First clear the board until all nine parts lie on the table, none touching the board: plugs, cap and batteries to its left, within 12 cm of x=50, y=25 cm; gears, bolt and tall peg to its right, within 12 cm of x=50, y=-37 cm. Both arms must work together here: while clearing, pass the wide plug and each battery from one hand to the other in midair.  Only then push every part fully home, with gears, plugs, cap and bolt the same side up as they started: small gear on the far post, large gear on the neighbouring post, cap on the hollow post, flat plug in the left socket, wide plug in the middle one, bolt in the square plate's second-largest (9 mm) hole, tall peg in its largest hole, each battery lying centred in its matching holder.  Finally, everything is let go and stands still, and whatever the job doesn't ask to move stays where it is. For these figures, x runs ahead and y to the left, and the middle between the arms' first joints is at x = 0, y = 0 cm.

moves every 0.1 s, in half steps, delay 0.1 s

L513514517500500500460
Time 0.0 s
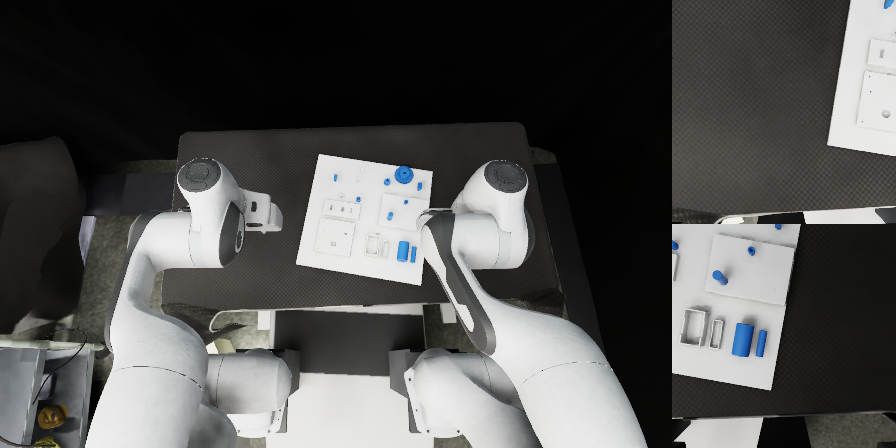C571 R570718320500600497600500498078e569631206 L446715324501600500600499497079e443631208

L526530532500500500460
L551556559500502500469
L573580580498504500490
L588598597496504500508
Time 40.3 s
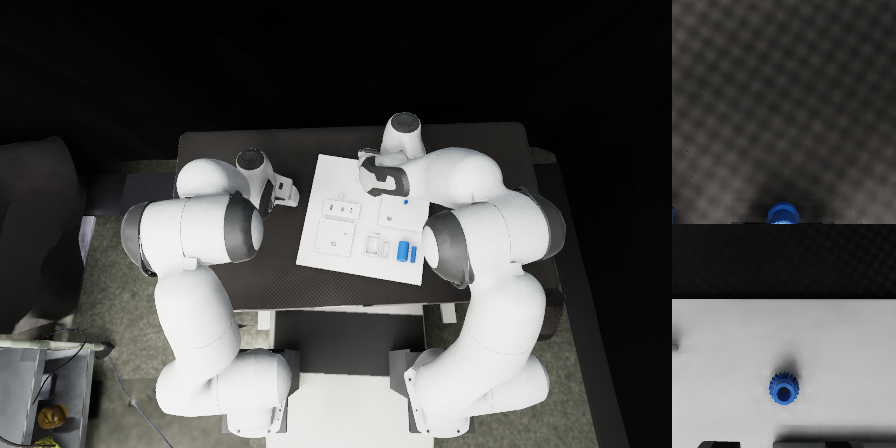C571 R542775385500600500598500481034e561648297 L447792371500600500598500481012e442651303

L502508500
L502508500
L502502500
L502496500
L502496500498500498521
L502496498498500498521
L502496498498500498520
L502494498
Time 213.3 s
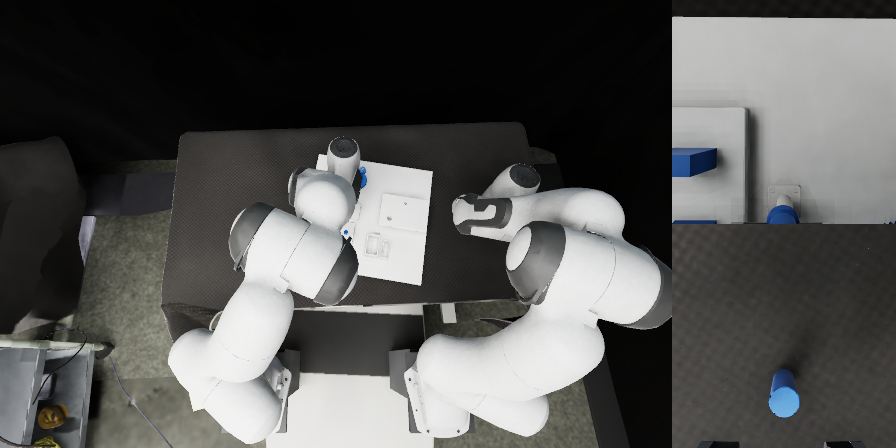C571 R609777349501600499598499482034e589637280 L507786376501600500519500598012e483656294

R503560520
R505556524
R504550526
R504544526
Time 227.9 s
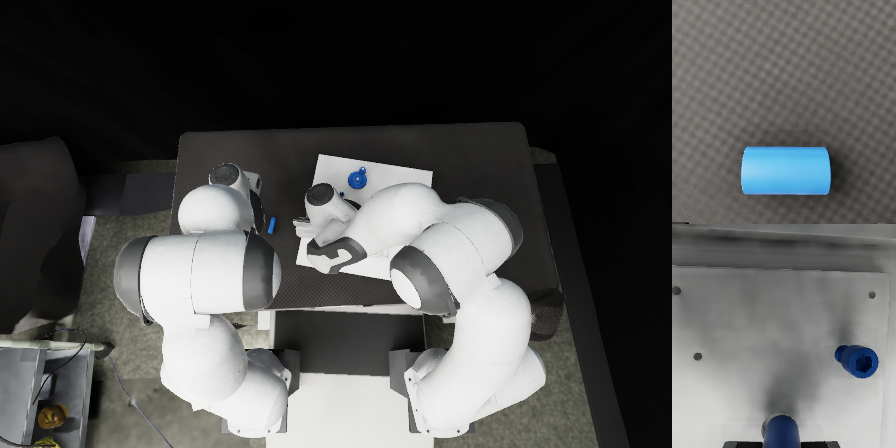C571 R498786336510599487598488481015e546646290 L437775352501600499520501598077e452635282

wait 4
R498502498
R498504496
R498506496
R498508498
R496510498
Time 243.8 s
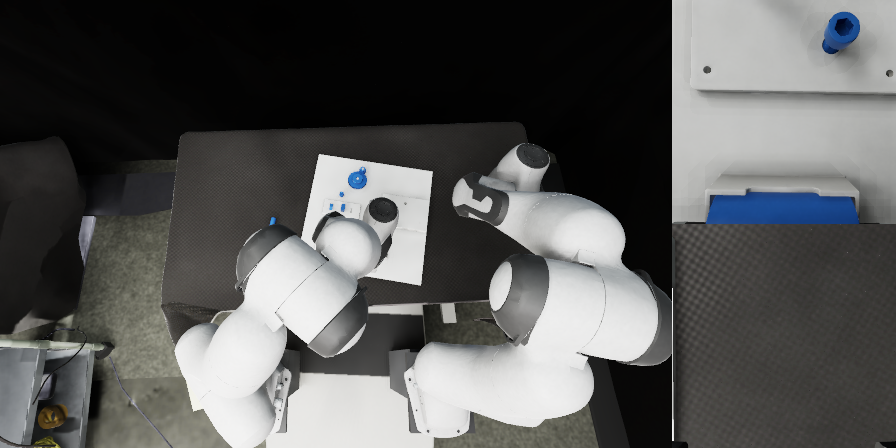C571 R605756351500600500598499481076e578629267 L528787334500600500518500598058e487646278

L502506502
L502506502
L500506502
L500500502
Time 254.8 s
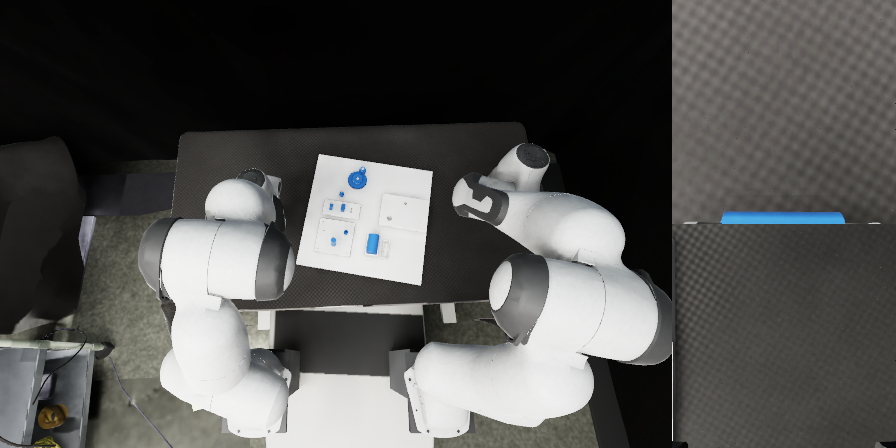C571 R605757352501600500598499481076e578629267 L451781353501600500520499598049e457639287

L564452474
L578474470
L586490471
L584498473
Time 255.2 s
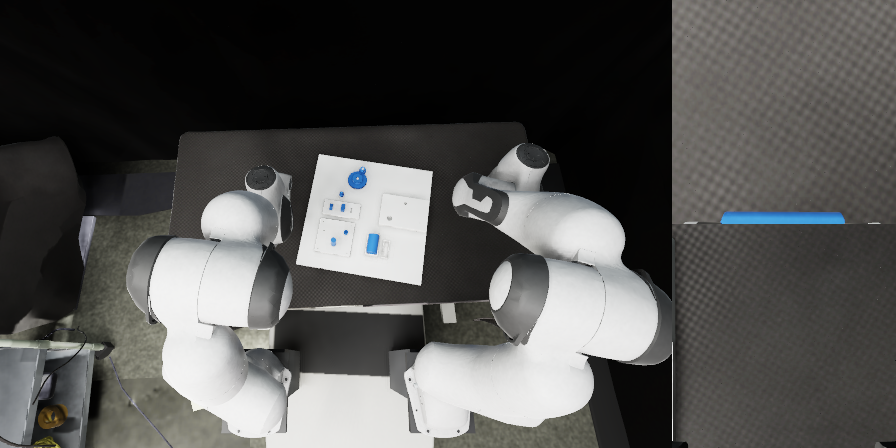C571 R605757352501600500598499481076e578629267 L460774350503600500520499598049e457634279

L583500477
L585500479
L589500479
L565500486
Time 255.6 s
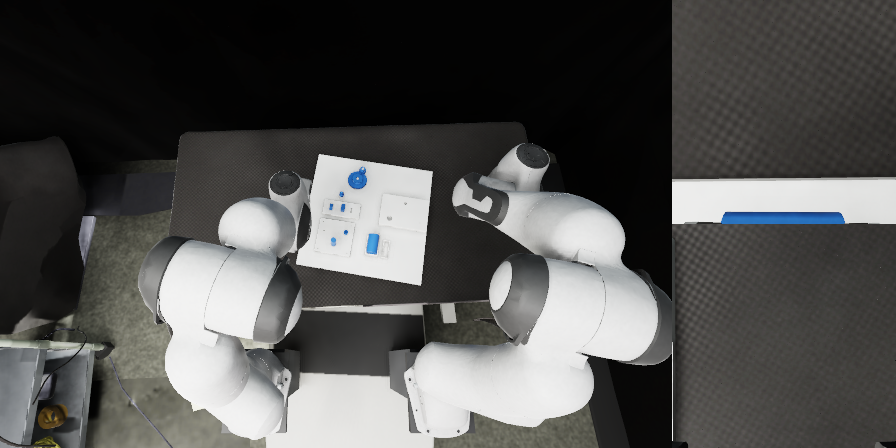C571 R605757352501600500598499481076e578629267 L473773346502600500520500598049e461633276

L567500486
L571500488
L583498487
L566498494
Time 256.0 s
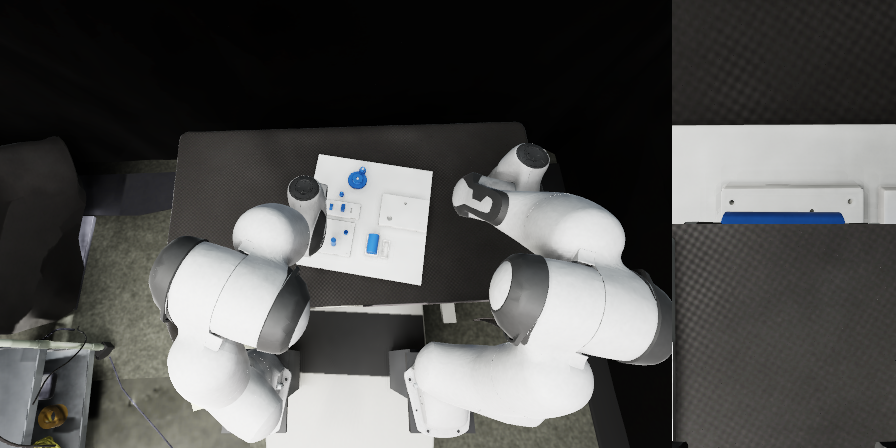C571 R605757352501600500598499481076e578629267 L486773342502600499520500598049e464633274

L572500494
L576502494
L587502491
L570504496
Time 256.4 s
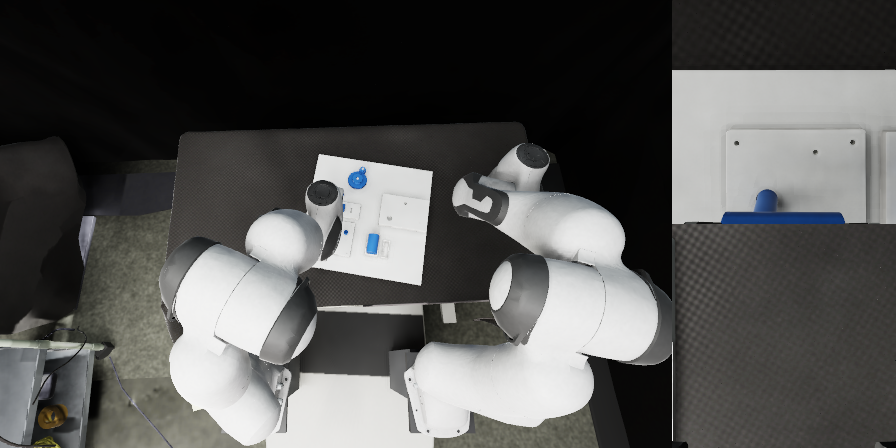C571 R605757352501600500598499481076e578629267 L496773339503600500520500598049e467633272

L574508496
L576512496500498506490
L588514495500498506490
L570516500500498506490
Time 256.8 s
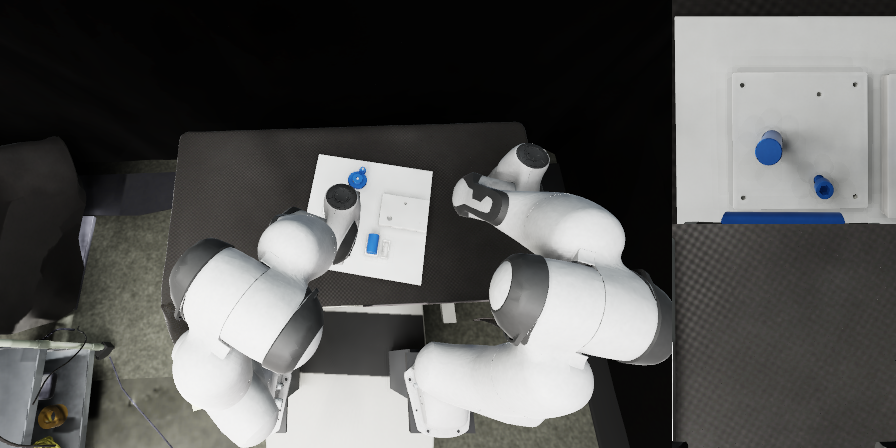C571 R605757352501600500598499481076e578629267 L506771337503600500520500598049e469634271

L576516498500496506490
L578516499500496506490
L590516495500496506490
L572516500502498506490
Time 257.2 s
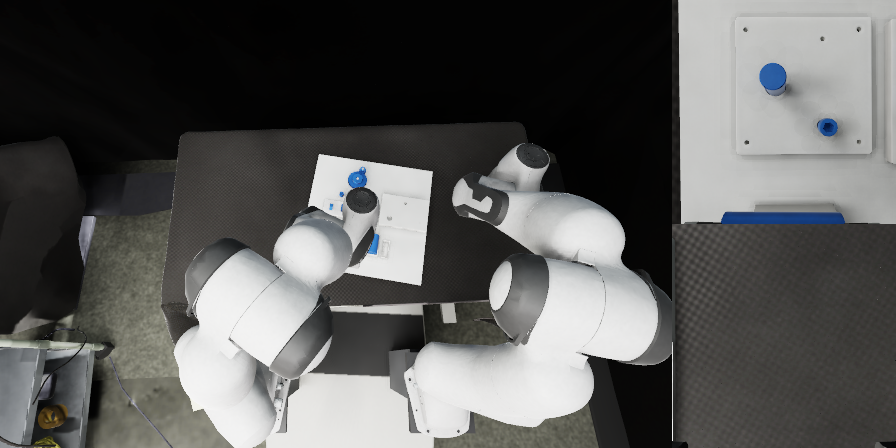C571 R605757352501600500598499481076e578629267 L518771333503600499520500598049e474635270

L576518498502498506490
L580520499502496506490
L566520502502496506490
L566534502502496506490
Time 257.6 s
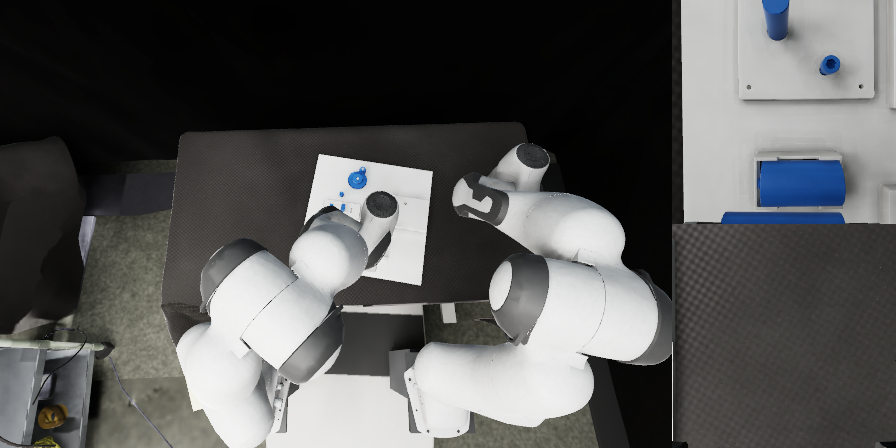C571 R605757352501600500598499481076e578629267 L529771331503600499521500598049e478637270

L558546503502496506490
L546546507500496506490
L533552510
L525554513
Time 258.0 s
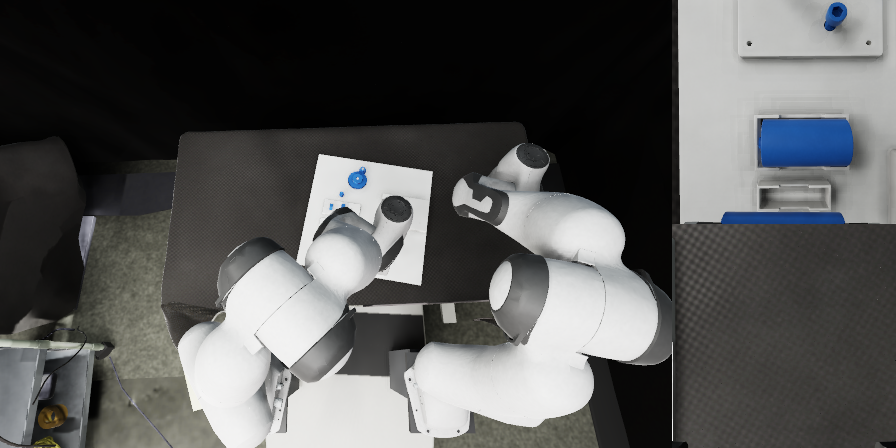C571 R605757352501600500598499481076e578629267 L536774329502600499521501598049e482639270

L519554513
L519550513
L519542513
L517538515
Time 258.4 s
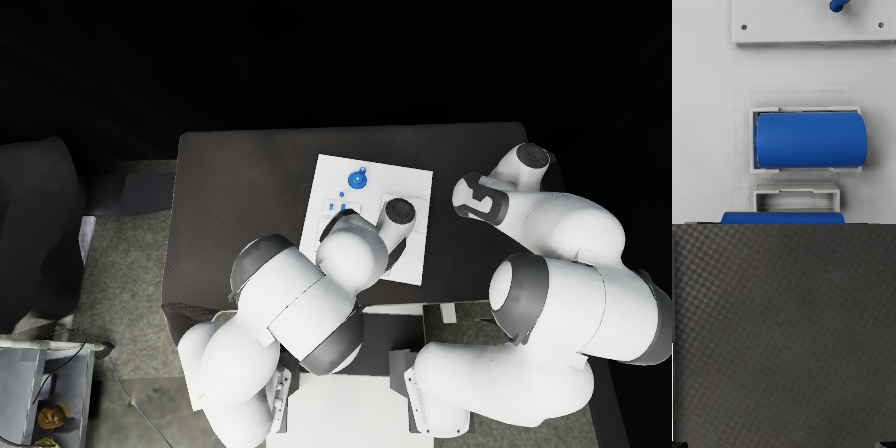C571 R605757352501600500598499481076e578629267 L537779329500600498521502598049e486642272

L517538515504496498490
L515534515504494498490
L513536513502494498490
L513536513502494498490
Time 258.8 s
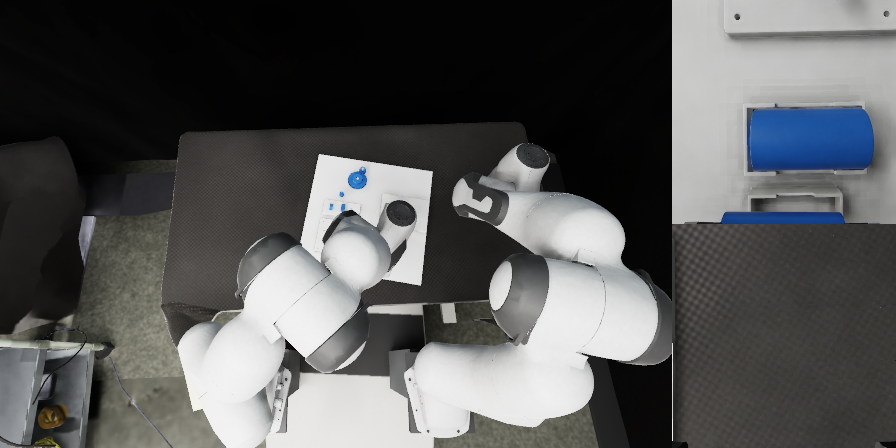C571 R605757352501600500598499481076e578629267 L537782329500600499522501598049e487644273

L513532513502494498490
L513528513502494498490
L515522513502494498490
L515520513502494498490
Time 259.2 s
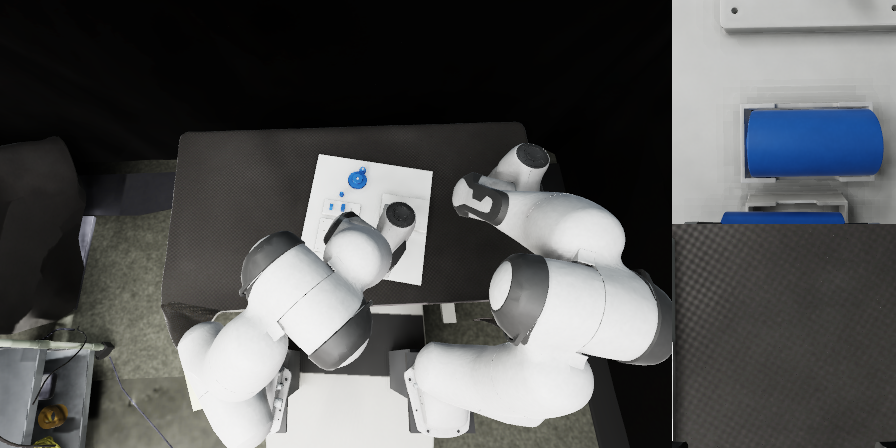C571 R605757352501600500598499481076e578629267 L537784329499600499521501598049e488645274

L515518513502494498490
L511518511
L508514508
L504510504
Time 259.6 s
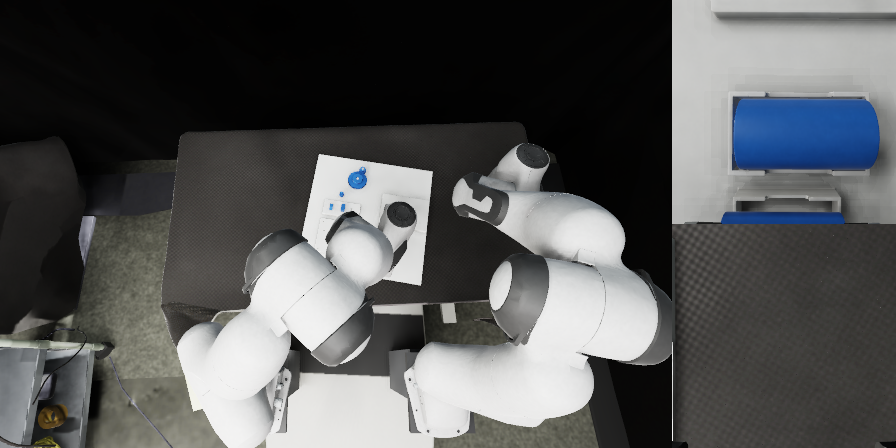C571 R605757352501600500598499481076e578629267 L538785330500600499520501598049e489646275

hold
hold
L498494500
L498494500
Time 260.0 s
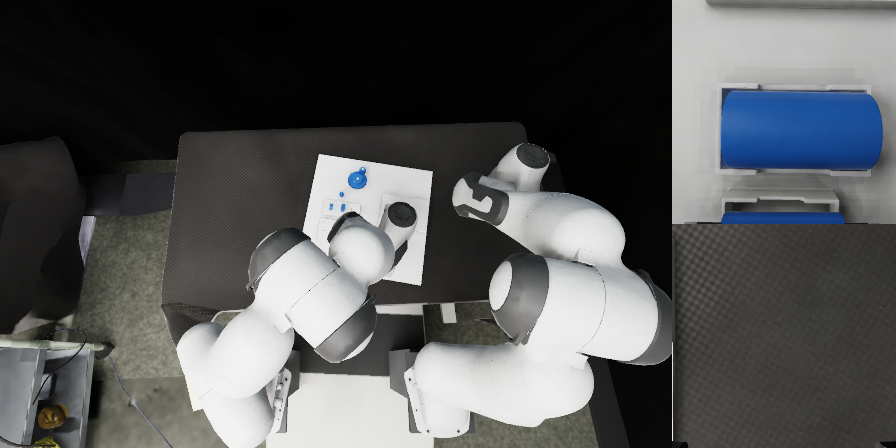C571 R605757352501600500598499481076e578629267 L539787331500600499518500598049e490648276

L496494500
L496494498
L496494498
L496494498
L496494498
L496494498
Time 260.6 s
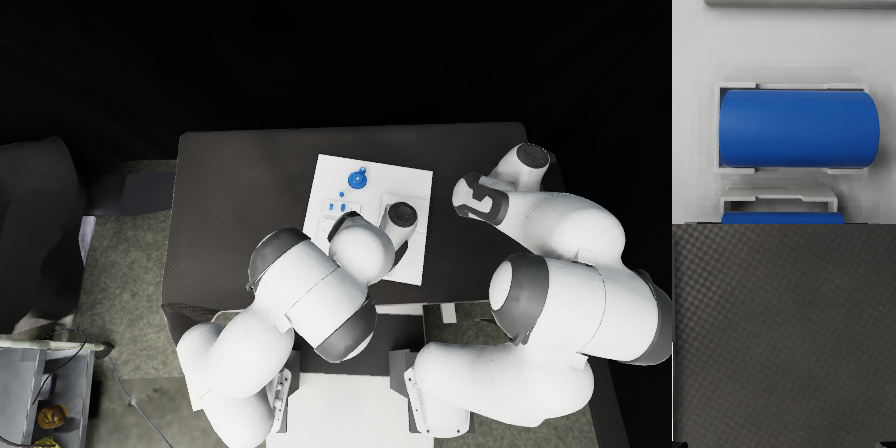C571 R605757352501600500598499481076e578629267 L539787331500600500519500598049e490648276

L496496498
L494496498
L494498496
L494500496
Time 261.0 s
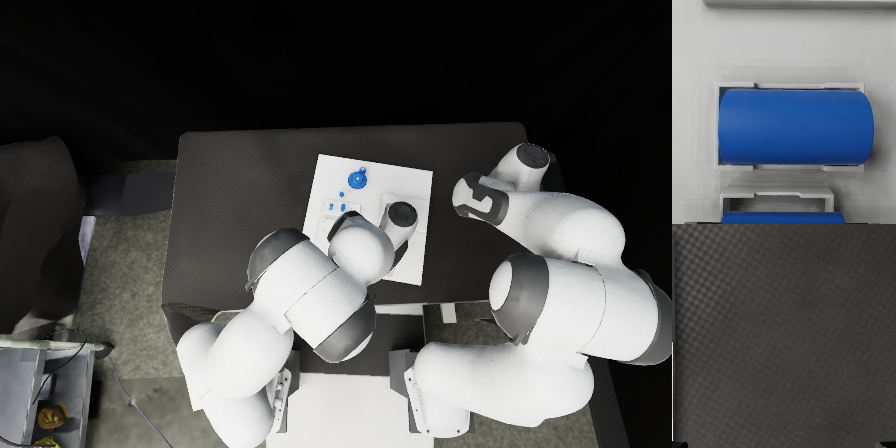C571 R605757352501600500598499481076e578629267 L539786331501600500519500598049e490648276

L496500498
hold
hold
hold
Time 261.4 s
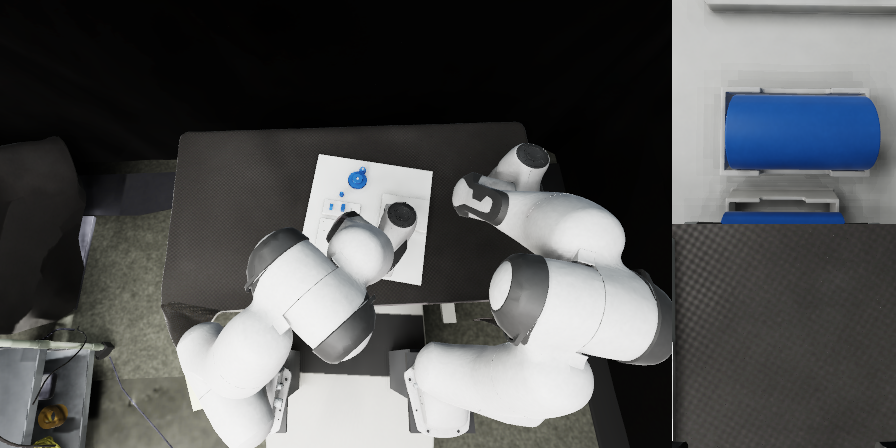C571 R605757352501600500598499481076e578629267 L539786331500600500519500598049e490647276

hold
L498502500
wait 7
L502500500
hold
hold
hold
hold
hold
hold
L502498502
L504496502
L502498502
L502500502
hold
hold
hold
hold
hold
hold
L502498502
L504498502
hold
L500502500
L500502498
hold
hold
hold
hold
hold
L498504500
L498508500
L498508500
L498510500
L500510502
L500510504
L502510504
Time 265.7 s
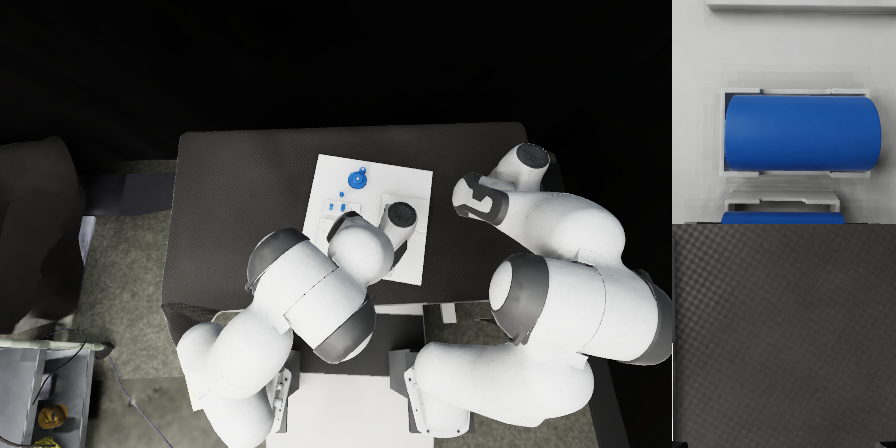C571 R605757352501600500598499481076e578629267 L539786331500600499519501598049e490647276

L504510506
L504510506
L504510506
L504512506
L504514506
L504516506
L504516504
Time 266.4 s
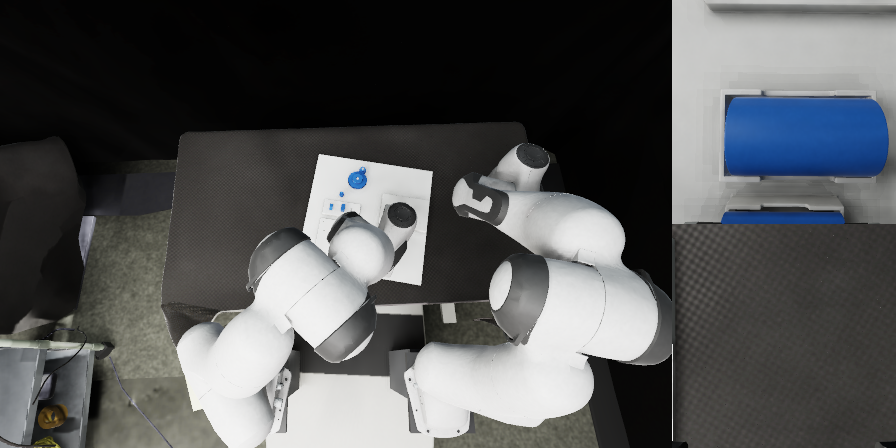C571 R605757352501600500598499481076e578629267 L538787330499600499519501598049e490648276

L504516504
L504518504
L504518504
L504516504
L504516504
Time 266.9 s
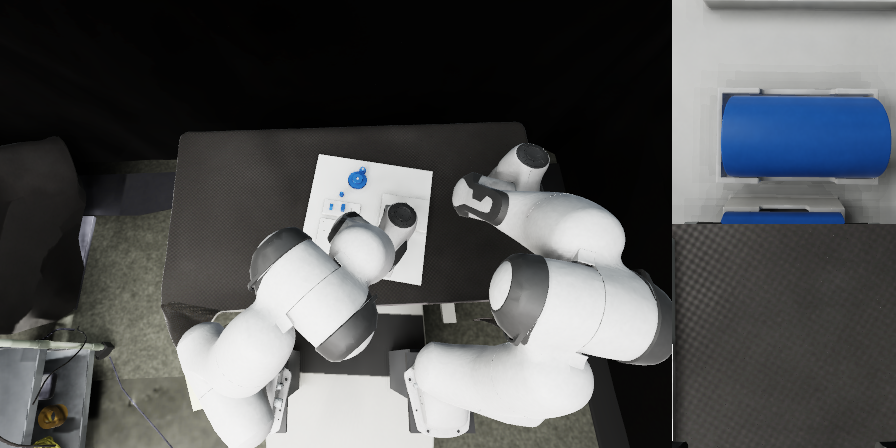C571 R605757352501600500598499481076e578629267 L539788330499600499519501598049e491648277

L502514504
L502514504
L502510502
L500506502
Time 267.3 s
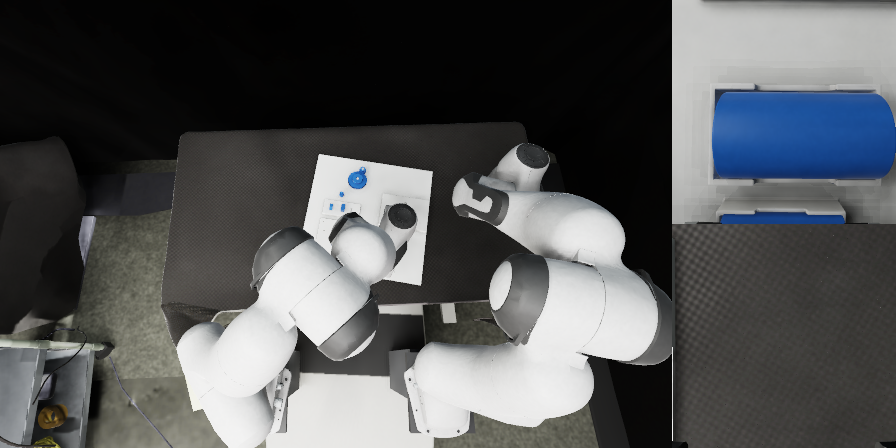C571 R605757352501600500598499481076e578629267 L539789331499600500519501598049e492649277

L500504502
L500504502
L500498502
L500494502
L500494502
L500494502
L500494502500500498516
L500494502500500498516
L500494502500500498515
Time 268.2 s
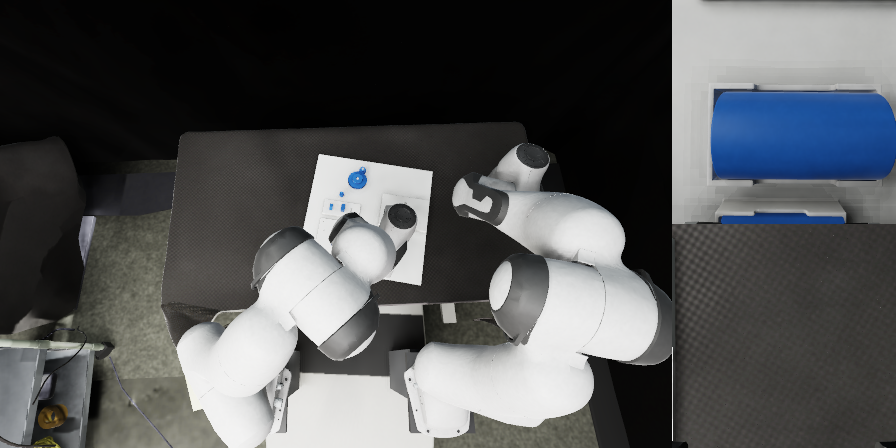C571 R605757352501600500598499481076e578629267 L539789331499600500519500598053e492649277

L500494502500500498505
L502492500
L502494498
L504494496
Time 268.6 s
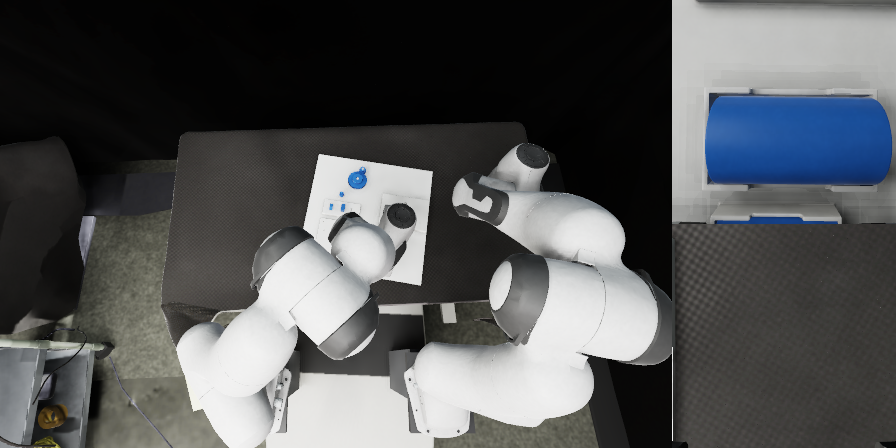C571 R605757352501600500598499481076e578629267 L538789331499600500519500598062e491649277

L502494496
L502494496
L502494498
L500494498
L500476498
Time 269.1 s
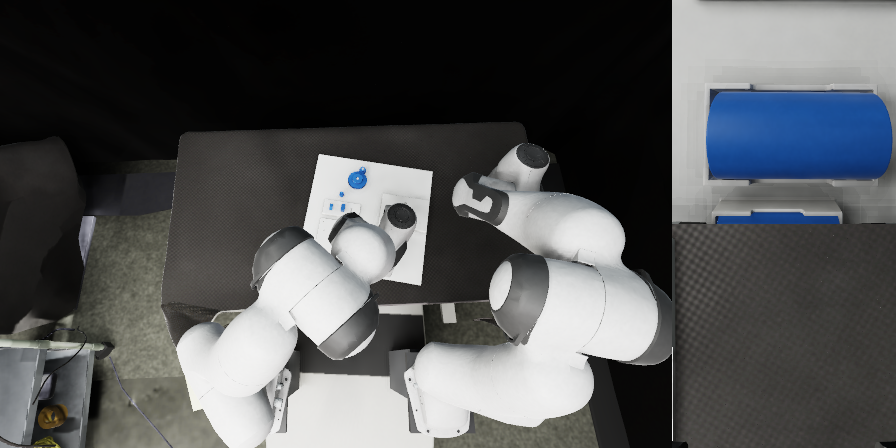C571 R605757352501600500598499481076e578629267 L539789331500600500519500598062e491649277

L498458498
L494434502
L486416503
L473406514
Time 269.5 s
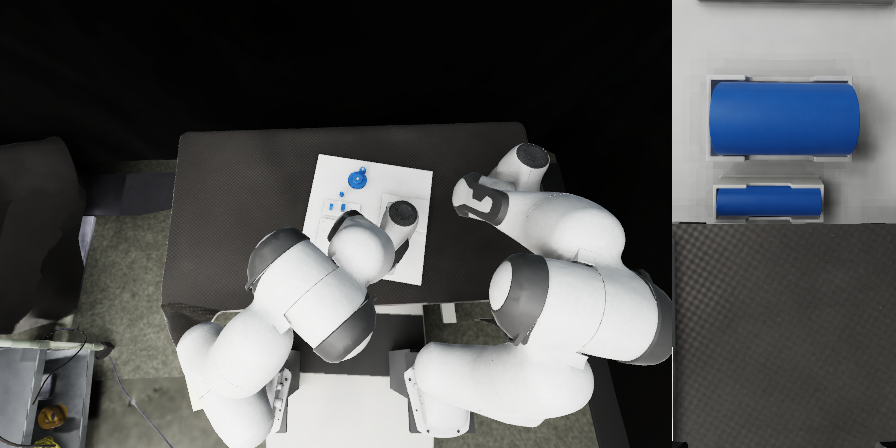C571 R605757352501600500598499481076e578629267 L540786332502600501519499598062e490648276

L463404522
L452396533
L446390541500502506500
L441382547500502506500
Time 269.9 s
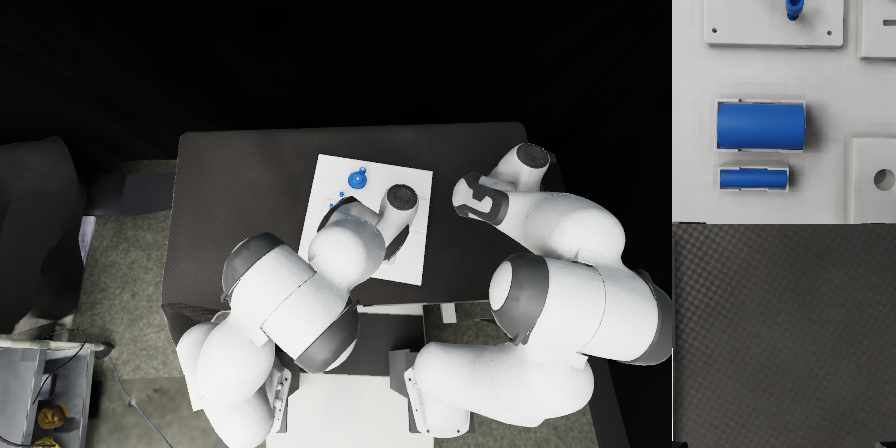C571 R605757352501600500598499481076e578629267 L539770337503600500518499598062e482640272

L439378551500502506500
L443384549500502506516
L449394547500502508516
L460418538500502508510
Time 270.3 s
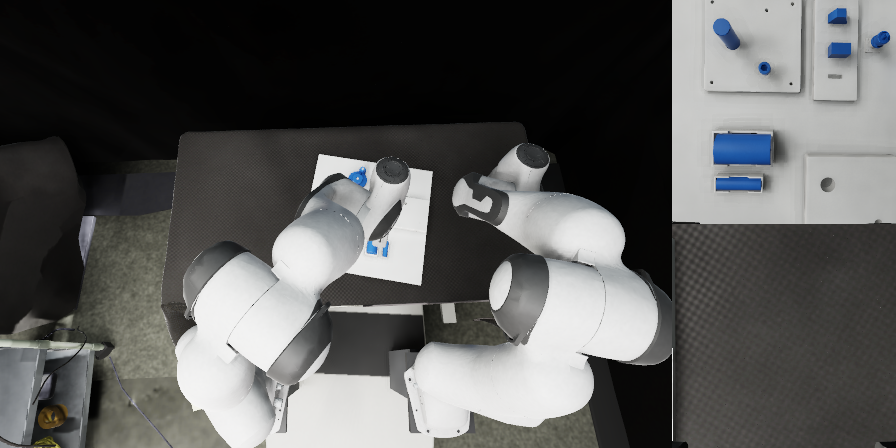C571 R605757352501600500598499481076e578629267 L532753345504600500518499598073e472634268

L468440528500502508500
L477468517500502508500
L483488509499502510500
L486498505499502510500
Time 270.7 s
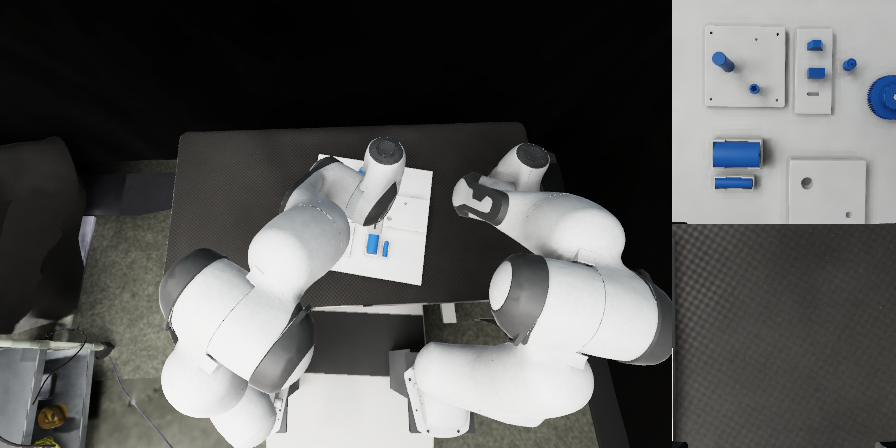C571 R605757352501600500598499481076e578629267 L529743349505600500519499598078e467631266

L488502503499502510500
L488502503500500508500
L488502505500500508500
L490502505500500508500
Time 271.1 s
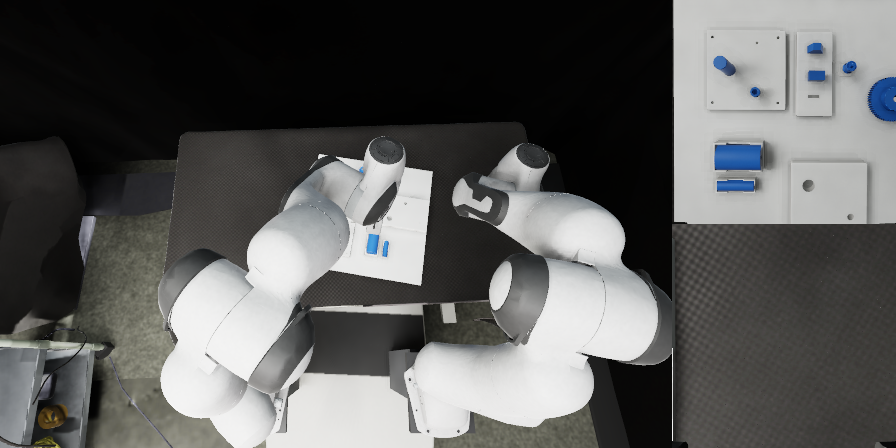C571 R605757352501600500598499481076e578629267 L528743349504600500519499598078e467631266

L494500504
L500502502
L504502500
L506504500
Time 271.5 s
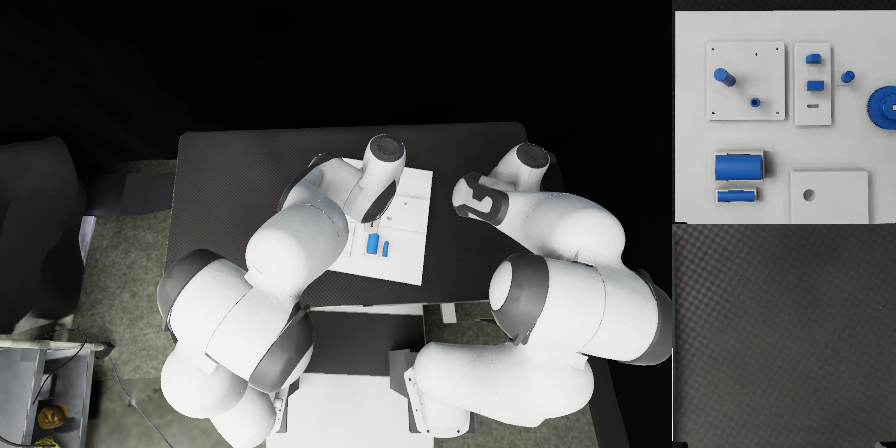C571 R605757352501600500598499481076e578629267 L526742349501600500520500598078e467631266

L504504500
L502504502
hold
hold
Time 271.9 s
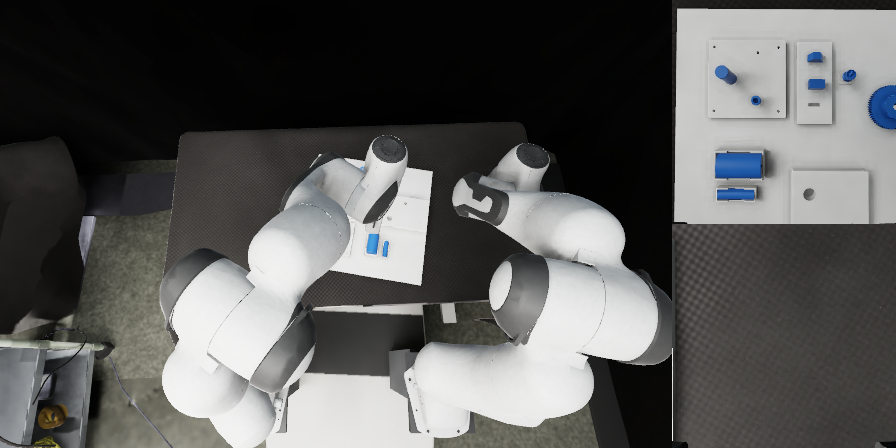C571 R605757352501600500598499481076e578629267 L527743349500600500519500598078e467631266

hold
hold
hold
hold
